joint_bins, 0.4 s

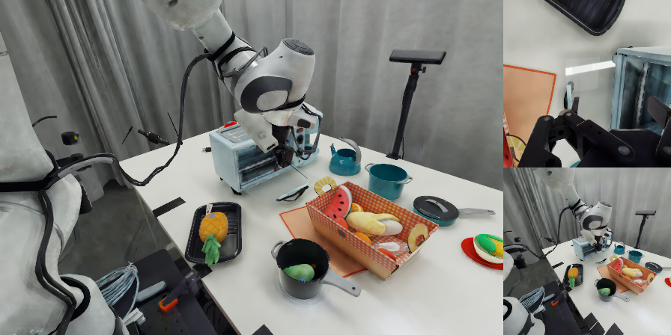R joints -22 9 37 -130 29 142 -6, 530 198 191, 3 41 -91, 3 91 41, 88. Camera 111 -339 557, 48 72 -50, 80 -59 -9

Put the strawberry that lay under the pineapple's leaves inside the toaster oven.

129 128 127 128 129 128 126 255
